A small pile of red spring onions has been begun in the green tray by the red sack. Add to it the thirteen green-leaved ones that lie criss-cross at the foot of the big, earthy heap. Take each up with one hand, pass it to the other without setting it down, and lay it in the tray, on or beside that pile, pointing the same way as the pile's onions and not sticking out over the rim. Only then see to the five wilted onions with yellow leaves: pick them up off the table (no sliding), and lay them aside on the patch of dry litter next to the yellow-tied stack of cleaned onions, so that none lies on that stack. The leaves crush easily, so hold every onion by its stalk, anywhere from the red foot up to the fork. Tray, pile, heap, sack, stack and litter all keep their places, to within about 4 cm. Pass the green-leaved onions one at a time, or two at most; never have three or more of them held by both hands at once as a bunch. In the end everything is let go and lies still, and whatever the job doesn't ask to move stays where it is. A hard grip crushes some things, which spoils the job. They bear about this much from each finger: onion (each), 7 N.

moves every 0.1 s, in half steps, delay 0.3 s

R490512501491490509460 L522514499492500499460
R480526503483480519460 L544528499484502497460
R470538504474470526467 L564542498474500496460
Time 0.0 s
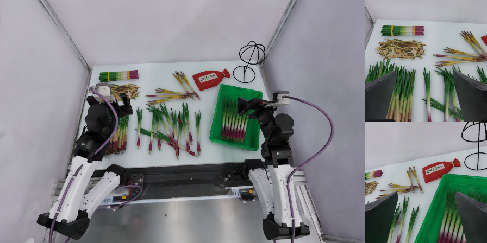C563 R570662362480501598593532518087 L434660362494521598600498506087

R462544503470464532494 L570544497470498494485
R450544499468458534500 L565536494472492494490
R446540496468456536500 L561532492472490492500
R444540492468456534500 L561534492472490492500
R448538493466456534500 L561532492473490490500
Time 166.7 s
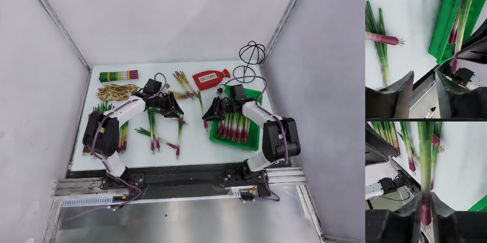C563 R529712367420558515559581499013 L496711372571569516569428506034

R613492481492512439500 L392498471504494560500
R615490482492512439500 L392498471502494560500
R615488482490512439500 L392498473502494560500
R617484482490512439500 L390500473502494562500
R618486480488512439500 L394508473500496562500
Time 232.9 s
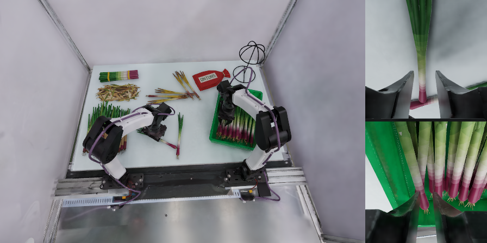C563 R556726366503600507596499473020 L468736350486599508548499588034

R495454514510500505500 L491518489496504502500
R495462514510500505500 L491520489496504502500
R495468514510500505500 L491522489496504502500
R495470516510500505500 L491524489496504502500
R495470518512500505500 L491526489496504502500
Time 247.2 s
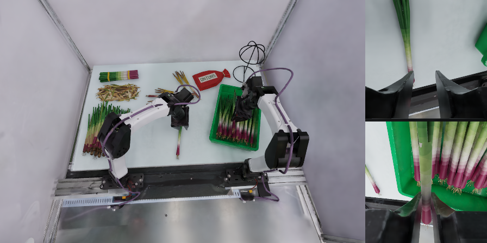C563 R566710363475595519594529482013 L501719356518597516598483491034

R549560489485506477500 L464534492499498520500
R543566489487504483500 L470524494497498516500
R535564490487504487500 L472524492497498514500
R526558496491504489500 L474522492497498514500
R520554497493502491500 L475520490497498514500
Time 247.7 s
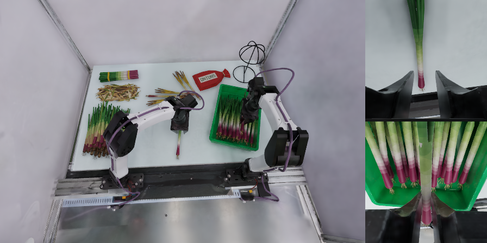C563 R577714361495599515597508477013 L498725354507598516599495490034

R518554495492502493500 L482514493497498510500
R516550495490502493500 L486510493497498508500
R516544495492502493500 L492504493
R516544495492504493500 L496502496
R517544491490504493500 L498500496
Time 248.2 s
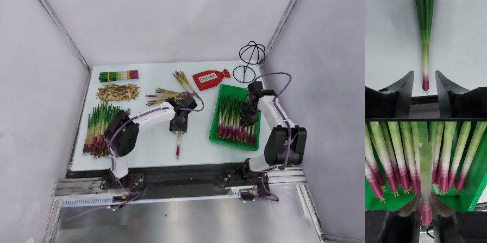C563 R579720361497599514597506476013 L496728354502599516600500491034

R517544491490504493500
R515542491490504493500
R515538491490504493500
R515534489490504493500
R515530489490504495500
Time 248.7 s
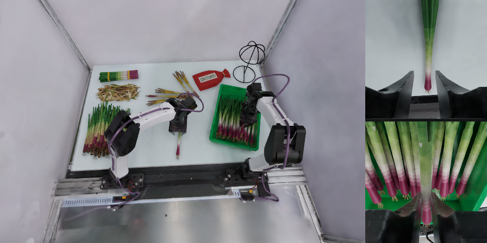C563 R579723361498599514597506477013 L495728353499599515600502491034

R515530487490504495500
R515528487488504495500
R515528487488502495500
R513526487490502495500
R509516491494502496500
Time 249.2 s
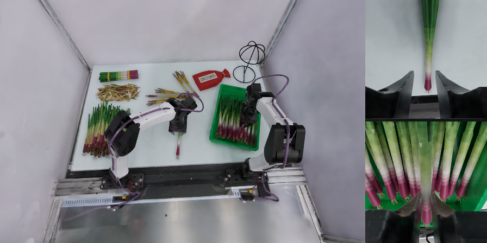C563 R580724362498599515597506476013 L495728353499599515600502491034

R504506496
R502498502
R500498504
hold
hold
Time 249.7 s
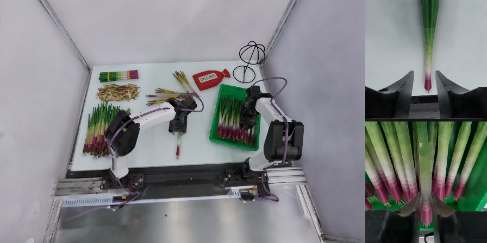C563 R581728360500600510597502475013 L495728353499599515600502491034

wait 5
R500498502500500500507 L506510496500502498500
R500498502500500500507 L513522493
R500484502500500500506 L513542493500504498500
R500472502 L510556495
R500470502 L506552498
